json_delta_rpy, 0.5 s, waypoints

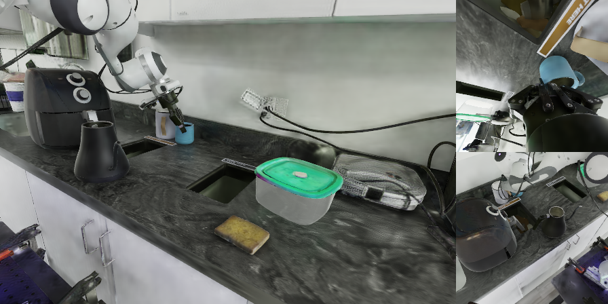R 760 78 72, 22 -41 -89, 87 49 -1, 12. Camera 6 -535 336, 83 43 -35, 48 -87 8

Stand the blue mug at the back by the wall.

{"arm": {"position": {"x": 0.2, "y": 1.4, "z": 0.9}, "rotation": {"roll": 0.3, "pitch": 0.0, "yaw": 0.0}, "grip": 0.55}}
